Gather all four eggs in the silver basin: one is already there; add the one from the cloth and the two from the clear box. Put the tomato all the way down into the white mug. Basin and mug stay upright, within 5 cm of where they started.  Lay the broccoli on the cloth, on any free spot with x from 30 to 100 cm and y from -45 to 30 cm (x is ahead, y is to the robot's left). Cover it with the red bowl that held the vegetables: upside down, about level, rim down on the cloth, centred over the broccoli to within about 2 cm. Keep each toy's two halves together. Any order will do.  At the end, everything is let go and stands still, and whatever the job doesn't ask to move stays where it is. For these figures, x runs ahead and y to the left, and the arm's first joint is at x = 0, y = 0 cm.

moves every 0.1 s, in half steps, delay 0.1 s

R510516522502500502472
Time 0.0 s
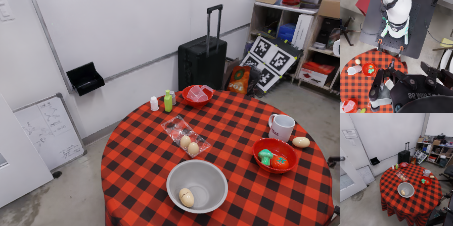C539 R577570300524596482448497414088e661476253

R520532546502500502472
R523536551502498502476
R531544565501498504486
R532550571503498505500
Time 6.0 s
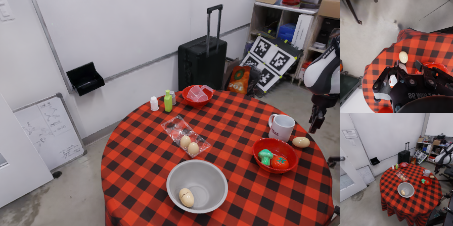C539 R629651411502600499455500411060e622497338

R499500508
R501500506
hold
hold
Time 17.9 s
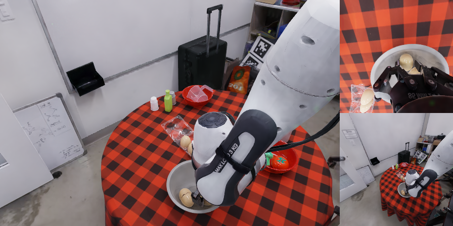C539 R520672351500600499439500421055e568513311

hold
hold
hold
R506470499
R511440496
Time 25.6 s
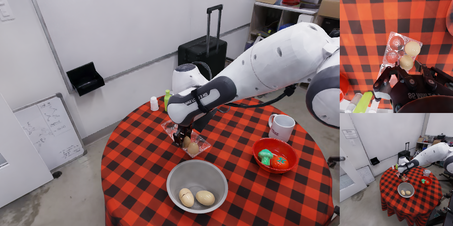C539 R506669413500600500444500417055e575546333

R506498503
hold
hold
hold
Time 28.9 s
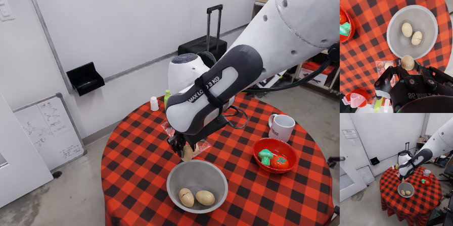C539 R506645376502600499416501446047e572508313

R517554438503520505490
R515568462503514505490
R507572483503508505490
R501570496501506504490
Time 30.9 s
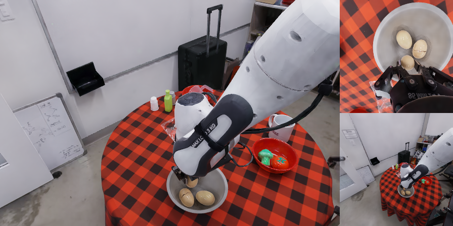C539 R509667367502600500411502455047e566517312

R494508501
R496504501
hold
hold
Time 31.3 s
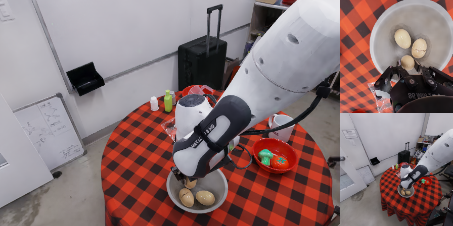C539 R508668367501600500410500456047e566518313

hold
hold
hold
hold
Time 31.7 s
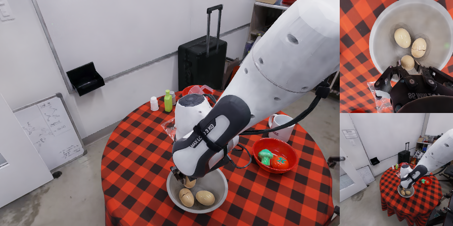C539 R508668367500600500411500455047e566518313

hold
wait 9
R502498498500500500514
R502498498500500500509
R502498498500500500509
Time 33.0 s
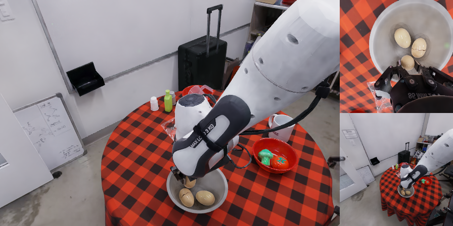C539 R508668367500600500411500455050e566518313

hold
hold
hold
hold
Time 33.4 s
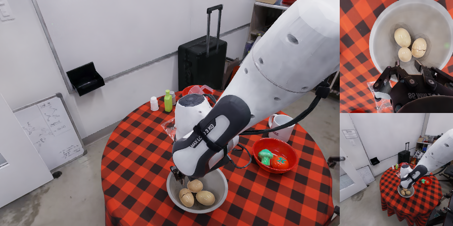C539 R508668367500600500411500455055e566518313

hold
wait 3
R505470497
R509444494
R511410508500502500500
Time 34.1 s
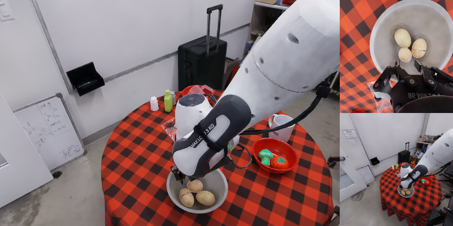C539 R508667367500600500411500455055e567517312

R512384523500504500500
R517398550500508498500
R521420571501510496500
R524452578501510496500
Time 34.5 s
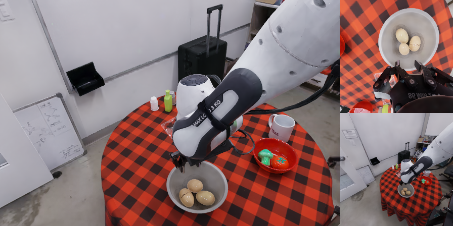C539 R508653371499600500409499458055e571509312

R521476587501512496500
R513490596501510496500
R505494596501510496500
R498498597503510496500
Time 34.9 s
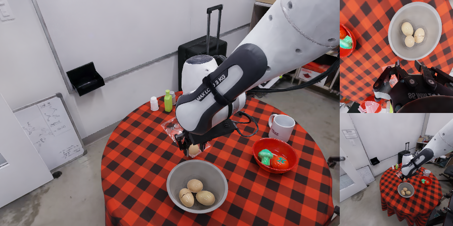C539 R513647382499600499407499464055e574507314

R496504591503508496500
R493510580503506496500
R494514568503506496500
R491516557503504496500
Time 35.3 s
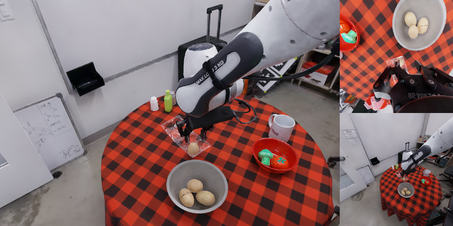C539 R514644393499600499405498468055e575509318

R493516550503504496500
R492516543
R492514541
R493514539503504496500
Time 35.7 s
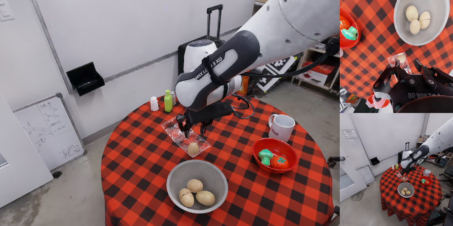C539 R514643398498600499405498470055e576511321

R495514538503504496500
R495514538503504496500
R494516531501504496500
R493516525
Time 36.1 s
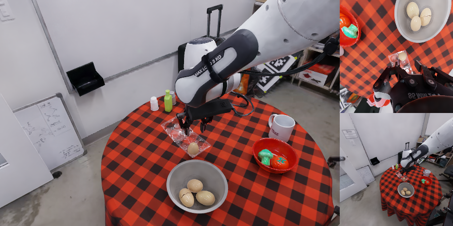C539 R515643401498600499404498470055e576512322

R492516521
R492518519
R493518517
R493518517
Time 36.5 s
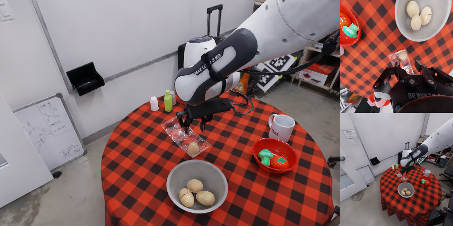C539 R515643402499600498404498471055e576513323

R493516515
R494510513
R496504509
R497498504
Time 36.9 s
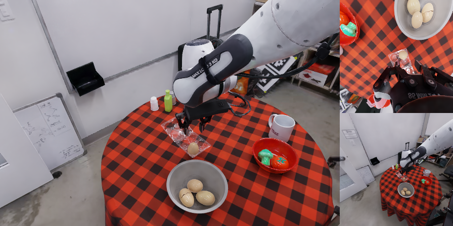C539 R514645403499600499404499472055e575516323

R500494500
R502494498
R505496497
R505496497
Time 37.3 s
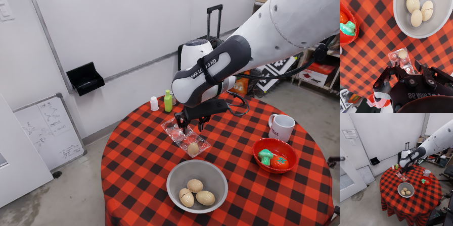C539 R513645404499600499404499472055e575517324

R505496497
R505496495
R503496494
R503496494
R503496494
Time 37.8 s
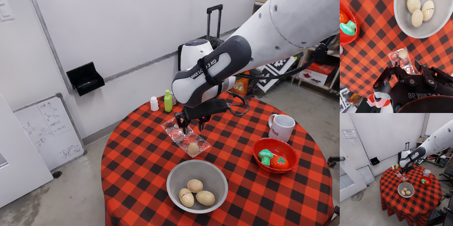C539 R513645404500600499404500472055e575517324

R505496497
R505498497
R505498497
R503496496
R501496496
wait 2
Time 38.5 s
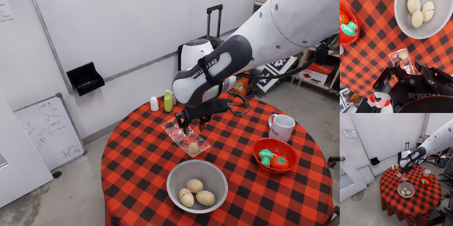C539 R514645404500600499404500472055e575516323

hold
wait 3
R499532504
R499562504
R497566506
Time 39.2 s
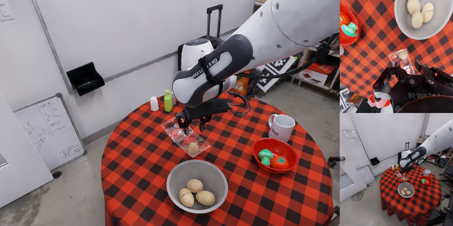C539 R514645403501600499404500472055e575516323

R492584509
R488586510
R486584512
R481576515
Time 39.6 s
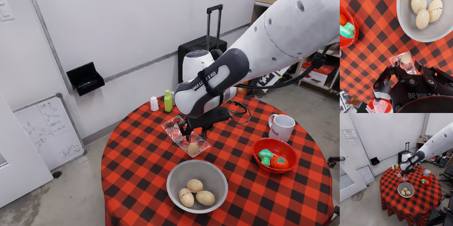C539 R516654402503600499404502472055e573520324

R481558517
R478550518501500506500
R478544518501502506500
R479540516501502506500
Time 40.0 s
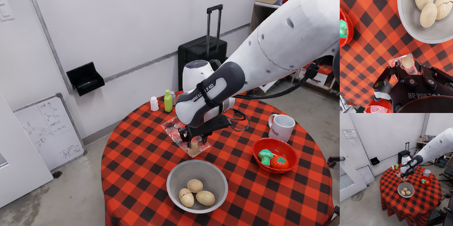C539 R517661401503600499404503471055e572525325

R481540517501502506500
R481540515501502506500
R481542515501502508500
R481542515501502508500
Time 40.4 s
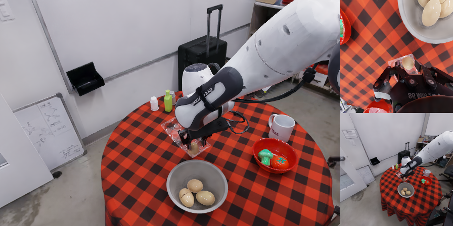C539 R517664402504600500404503471055e571527326

R481536515501502508500
R481530515501502506500
R479524514501502506500
R479520514501502506500
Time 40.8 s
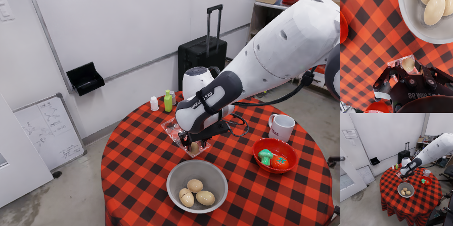C539 R517666402503600500404503471055e571529326

R481520513499502506500
R481520513499502506500
R484520511499502506500
R488516508
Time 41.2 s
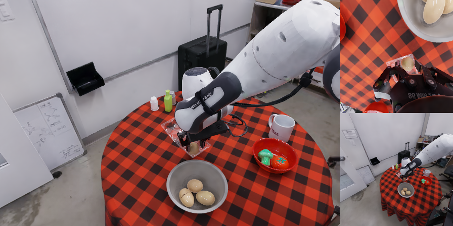C539 R516667402502600500404502471055e571530327

R493508505
R496502501
R496496499
R498494498
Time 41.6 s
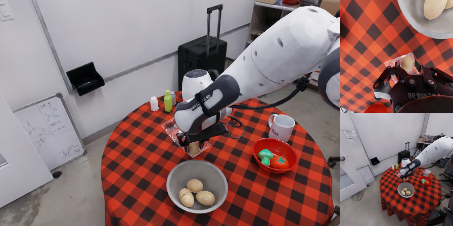C539 R515669404501600500404500472055e572533328

R501494496
R503496496
R505496497
R505496497
R505496495
R505496495
R505496495
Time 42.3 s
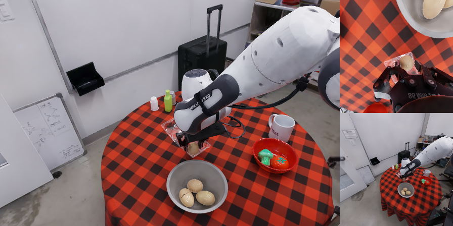C539 R514669404500600500404500472055e572533328

R505496495
R505496495
R505496497
R503496496
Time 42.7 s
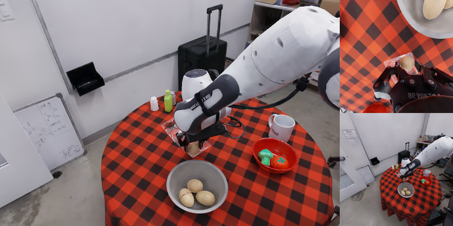C539 R514669404500600500404500471055e572533328

R502496498
R500496498
hold
hold
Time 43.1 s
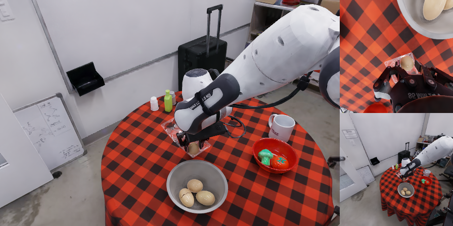C539 R514669403500600500404500471055e572533328

hold
hold
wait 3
R502500502500500500460
R502500502500500500460
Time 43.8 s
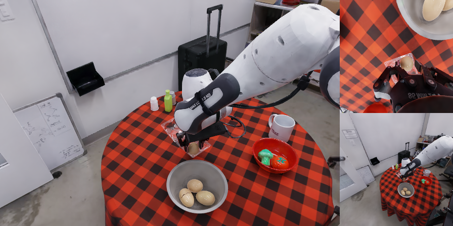C539 R514669403500600499404500471054e572532328

R502500502500500500460
R502500502500500500460
R502500502500500500460
R502500502500500500460
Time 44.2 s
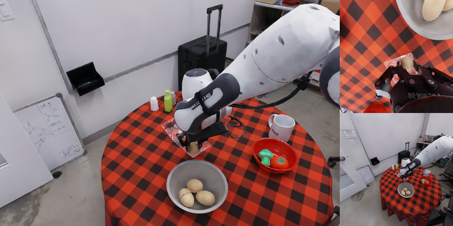C539 R514669403500600499404500471044e572532328

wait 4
R503472496
R508444491
R508402489
R507368485
R507370448
